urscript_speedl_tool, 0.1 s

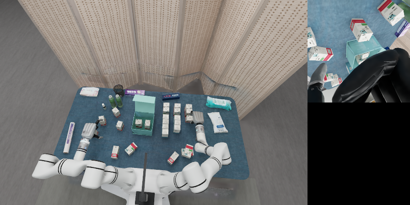R 305 1215 564, -49 82 28, 7 -29 95, 37, tips -20 97 123, -32 132 134, -30 88 80, -45 93 66, -61 88 57. L -367 1104 428, 61 70 36, -4 -42 90, 105, tips -1 57 145, 7 161 142, 18 90 83, 33 90 74, 51 91 69. Camera 1317, 0 86 51, 100 0 0

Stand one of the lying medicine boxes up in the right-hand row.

speedl(in_tool([-0.039, 0.012, 0.046, 0.00, 0.02, 0.01]), a=5) # right
rq_move(206) # right
set_thumb([0.000, 0.000, 0.000]) # right
set_index([0.000, 0.000, 0.000]) # right
set_middle([0.000, 0.000, 0.000]) # right
set_ring([0.000, 0.000, 0.000]) # right
set_little([0.000, 0.000, 0.000]) # right
speedl(in_tool([0.000, 0.000, 0.000, 0.00, 0.00, 0.00]), a=5) # left
rq_move(0) # left
set_thumb([0.000, 0.000, 0.000]) # left
set_index([0.000, 0.000, 0.000]) # left
set_middle([0.000, 0.000, 0.000]) # left
set_ring([0.000, 0.000, 0.000]) # left
set_little([0.000, 0.000, 0.000]) # left
